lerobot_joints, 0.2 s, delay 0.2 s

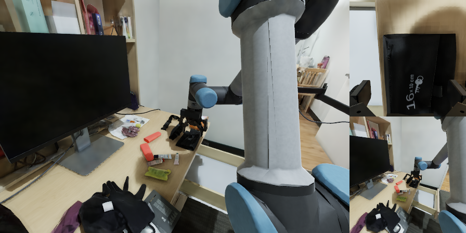R joints -239 -60 113 -142 -90 -147, 399 400 68, -1 -1 -100, 2 100 -1, 85. Camera -303 222 533, 82 33 -46, 40 -92 6
{"j1.pos": -238.6, "j2.pos": -60.3, "j3.pos": 112.6, "j4.pos": -141.9, "j5.pos": -90.2, "j6.pos": -147.4, "grip.pos": 99}

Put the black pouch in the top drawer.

{"j1.pos": -238.7, "j2.pos": -57.7, "j3.pos": 112.9, "j4.pos": -144.9, "j5.pos": -90.1, "j6.pos": -147.5, "grip.pos": 100}
